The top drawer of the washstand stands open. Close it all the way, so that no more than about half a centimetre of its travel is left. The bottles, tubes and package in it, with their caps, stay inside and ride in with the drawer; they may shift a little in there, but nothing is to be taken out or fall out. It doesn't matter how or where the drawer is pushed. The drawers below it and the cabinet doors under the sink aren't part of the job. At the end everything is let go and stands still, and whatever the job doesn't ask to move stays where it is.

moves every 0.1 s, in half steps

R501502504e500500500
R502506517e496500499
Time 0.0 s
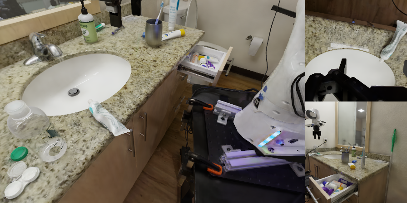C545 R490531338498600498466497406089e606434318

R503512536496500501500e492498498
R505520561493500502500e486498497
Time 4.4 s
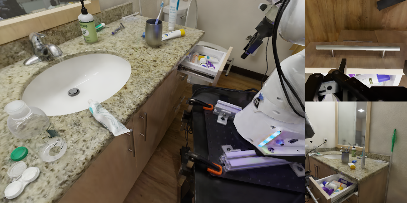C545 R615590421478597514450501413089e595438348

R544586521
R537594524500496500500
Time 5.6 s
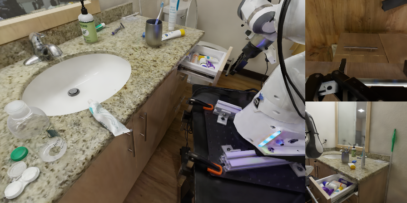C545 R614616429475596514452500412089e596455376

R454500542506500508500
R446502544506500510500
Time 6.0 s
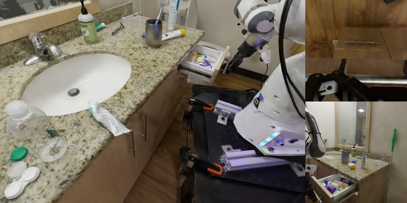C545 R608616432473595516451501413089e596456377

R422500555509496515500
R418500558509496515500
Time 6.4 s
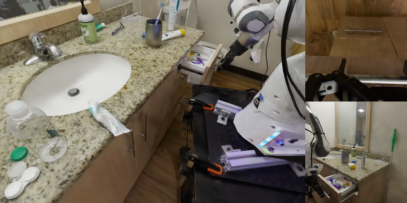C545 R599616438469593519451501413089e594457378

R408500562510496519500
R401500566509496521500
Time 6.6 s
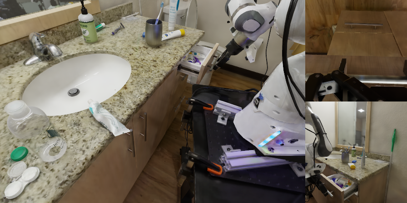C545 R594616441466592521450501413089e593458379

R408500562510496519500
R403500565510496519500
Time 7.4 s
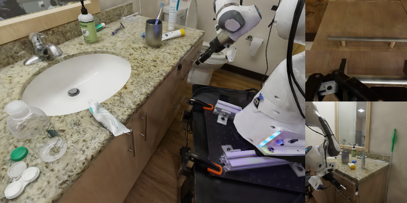C545 R571617453455585527450501413089e590462383

R419498554507496514500
R428496548506496510500
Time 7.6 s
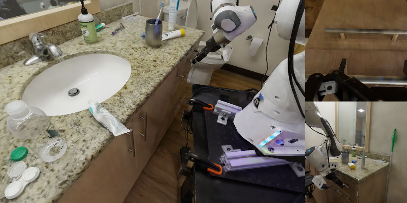C545 R567617456453584528451501413089e589463384

R438496542504496507500
R447496538502498507500
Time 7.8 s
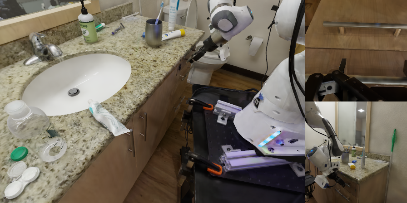C545 R564617457452583528451501413089e588464385

R457496533502498507500
R459494533502498507500
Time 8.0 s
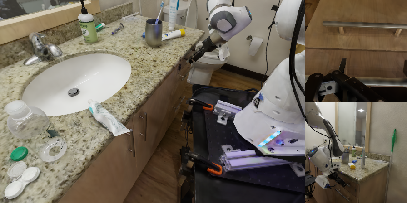C545 R564618457452583528452501413089e588465385

R469490525502498507500
R481488520502498507500
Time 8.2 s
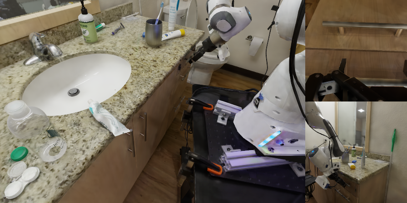C545 R563618458452583528452501413089e588465386

R507484504502498507500
R533480490502498507500
R534478488502498507500
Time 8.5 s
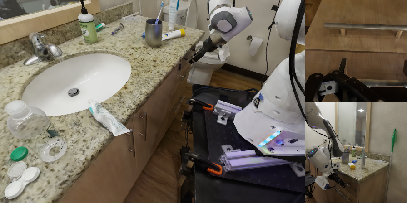C545 R566618457453583528451502413089e588465386

R554458472502498507500
R565436461502498507500
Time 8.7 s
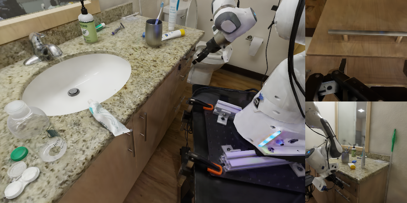C545 R570618456453583529450502413089e590464385

R560410457500496506500
R552388457500494506500
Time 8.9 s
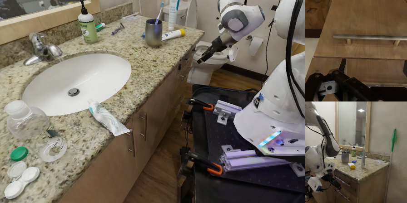C545 R576614454453583529450503413089e592461382

R527404467500494506500
R502428474498496508500
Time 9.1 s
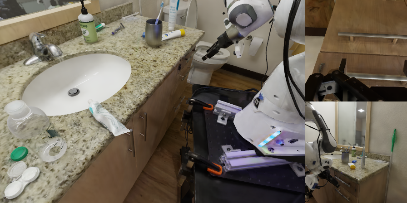C545 R580608453453583530451504413089e594456378

R487456478496498507500
R484476482494498507500
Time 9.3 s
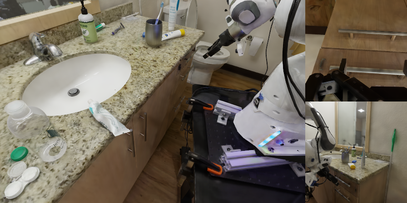C545 R580605452453583531451504413089e594454375

R485484486494498507500
R484484490494498507500
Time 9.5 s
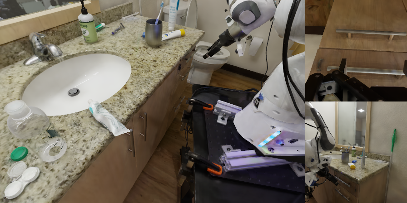C545 R579605451452582529452503412089e594454375

R489484493497498505500
R495486497
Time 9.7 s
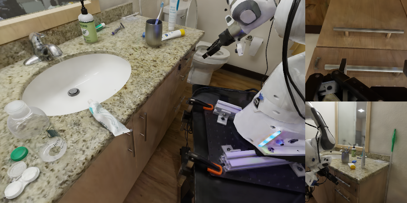C545 R578604451450582528452501412089e593453375

R499490498
R500494498
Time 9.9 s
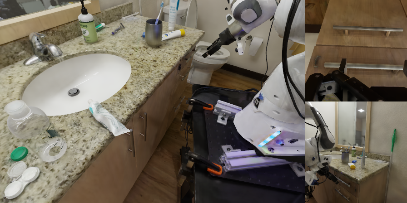C545 R578603450450582528452501412089e593453374

hold
hold
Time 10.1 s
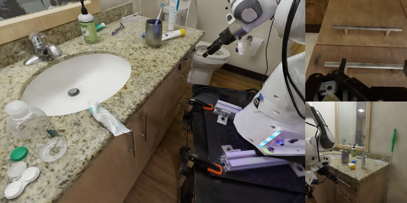C545 R578603450450582528452501412089e593453374

R500504502
R501504502
R501504502
R501504502
R501504502
R500504502
R500504502
R500504502
R500504502
R501504502
R501504502
R501504502
R501504502
R501504502
R501502504
R501502504
R501500504
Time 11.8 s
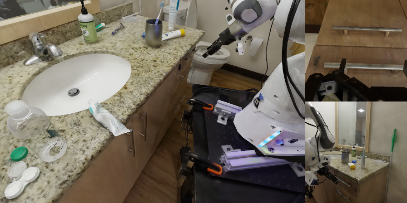C545 R578603450450582528452501412089e593453374

hold
hold
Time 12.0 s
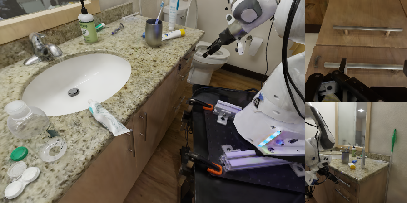C545 R578603450450582528452501412089e593453374

hold
hold
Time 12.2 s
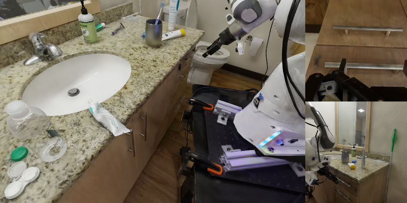C545 R578603450450582528452501412089e593453374

hold
hold
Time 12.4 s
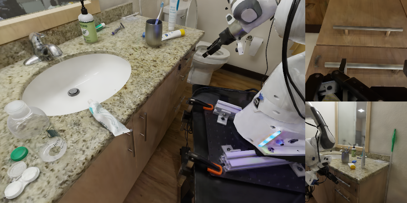C545 R578603450450582528452501412089e593453374

done
